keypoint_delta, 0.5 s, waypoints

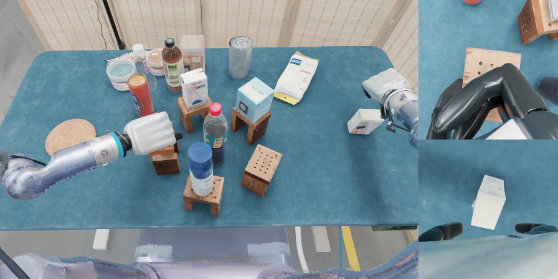R 467 591 488, 24 97 4, -19 0 98, 66, tips -14 87 125, -24 142 140, -27 79 86, -39 82 70, -56 79 65. L -140 579 379, -9 92 39, 97 0 24, 68, tips 11 87 125, 27 145 140, 30 80 88, 41 82 68, 57 79 64. Camera 712, -1 84 54, 100 2 0

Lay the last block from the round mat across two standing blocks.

R505514503501499504503499495t500500500i500500500 L503508499459501490545501513t500500500i500499500
